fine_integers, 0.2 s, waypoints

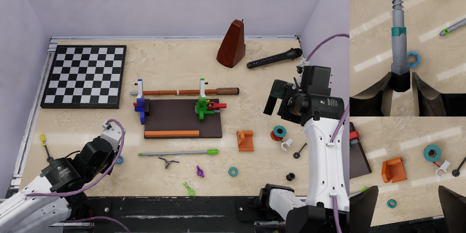R 247 -333 210, 57 -6 -82, -28 -95 -12, 86. L 161 211 79, 67 -20 -71, -41 -90 -14, 25. Camera -165 -13 957, 48 1 -88, 0 -100 -1
24682,-33301,21022,-29312,4752,-9297,8636,16124,21097,7877,27923,-6950,11809,2484

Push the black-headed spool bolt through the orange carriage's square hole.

24376,-33129,18316,-29247,7846,-8087,8696,18307,18335,9783,27439,-5782,14758,1298
